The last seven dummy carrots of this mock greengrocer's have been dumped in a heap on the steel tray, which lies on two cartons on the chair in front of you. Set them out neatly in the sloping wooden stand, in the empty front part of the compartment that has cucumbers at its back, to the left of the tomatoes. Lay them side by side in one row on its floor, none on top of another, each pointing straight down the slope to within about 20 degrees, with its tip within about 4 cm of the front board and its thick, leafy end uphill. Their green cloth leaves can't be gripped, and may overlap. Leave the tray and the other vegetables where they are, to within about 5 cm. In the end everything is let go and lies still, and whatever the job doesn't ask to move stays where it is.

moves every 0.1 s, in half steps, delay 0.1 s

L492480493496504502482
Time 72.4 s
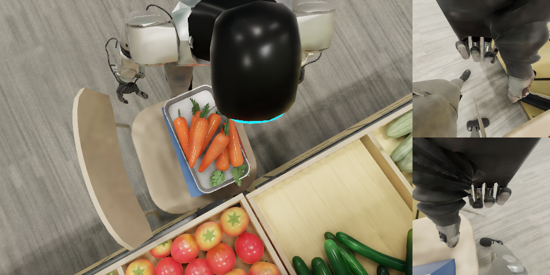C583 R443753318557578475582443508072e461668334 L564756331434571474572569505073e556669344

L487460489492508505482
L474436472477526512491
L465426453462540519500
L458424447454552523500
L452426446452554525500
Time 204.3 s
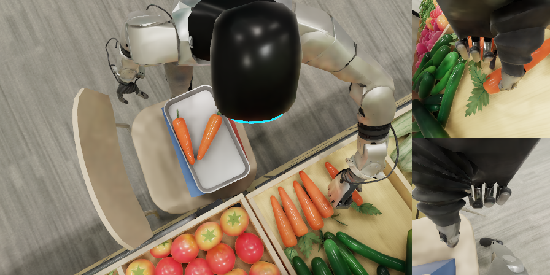C583 R443753318557578475582443508072e461668334 L599718237567563462427547450043e583652292

L505472492
L508490495496496498500
L515484489492496495500
L517484487492496495500
L519482485492496495500
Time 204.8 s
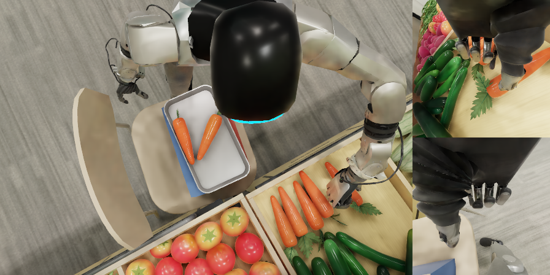C583 R443753318557578475582443508072e461668334 L597716237566565462426547451043e586647292

L515484489494496498500
L511490491494498498500
L504494494
L502496496
hold
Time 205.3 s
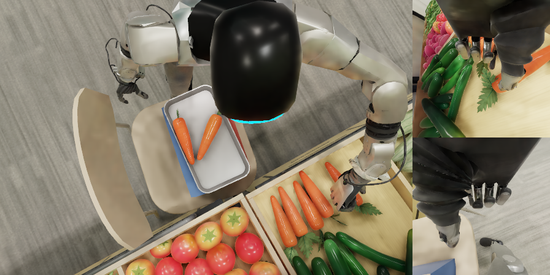C583 R443753318557578475582443508072e461668334 L599713236568562461428546448043e586646292

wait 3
L500494502
L500486502
L498464500
L496446498
L455452509508508507500
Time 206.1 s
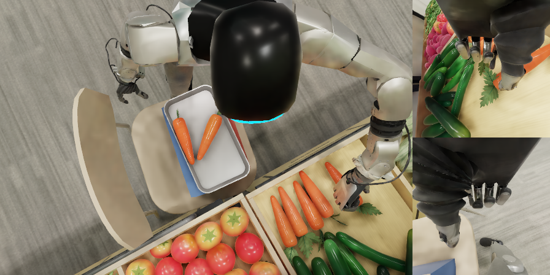C583 R443753318557578475582443508072e461668334 L601709236569561461429547448043e587643293

L416472524515516509500
L379492537525526512500
L366502544527530512500
L360508548529530512512
L362514550529530512512
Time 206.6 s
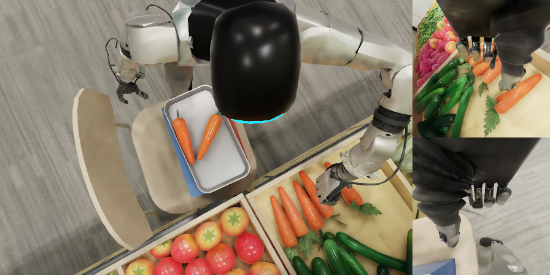C583 R443753318557578475582443508072e461668334 L582704242560570461420549465045e590637295

L362516550529530512507
L362518552531532512500
L364520552529530512500
L364522554529530510500
L366522554529530510500
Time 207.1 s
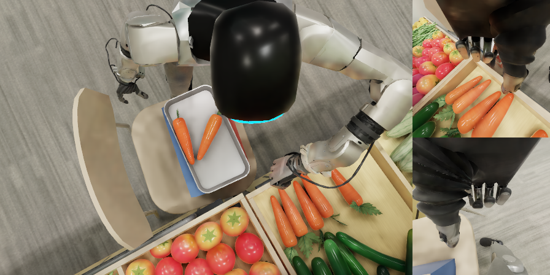C583 R443753318557578475582443508072e461668334 L553708252546582465412547493053e585641288

L366522552529530510500
L372524553527528510500
L374526551527526508500e421554462
L374528549525524508500e408552467
L372528545525524510500
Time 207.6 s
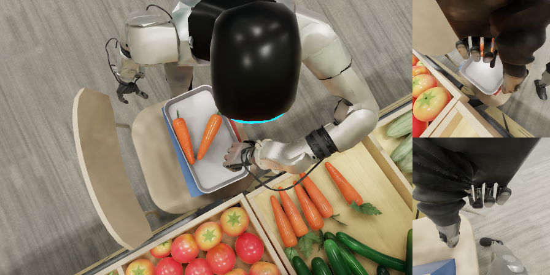C583 R443753318557578475582443508072e461668334 L524714263533591474411539522053e570651279

L377532543523522508500
L378536545523524508500
L405534535516518503500
L432530523508512501500
L465516511504506500500
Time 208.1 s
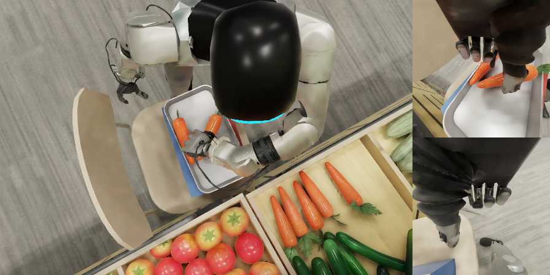C583 R443753318557578475582443508072e461668334 L499721272525596485413529541053e548658275

L484506505
L492498501
L492496503
L490496503
L490494505
